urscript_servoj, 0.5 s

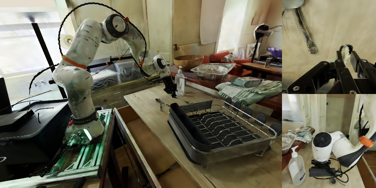R joints 46 40 -16 -103 -29 139 118, 595 268 64, 25 -39 -89, 88 48 3, 22. Camera 286 -556 514, 5 90 -43, 99 -10 -11
servoj([0.8032, 0.7049, -0.2793, -1.7991, -0.5089, 2.4173, 2.0551])
rq_move(191)

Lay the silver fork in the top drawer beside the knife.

servoj([0.7998, 0.6878, -0.2749, -1.7981, -0.5006, 2.3733, 2.0155])
rq_move(255)
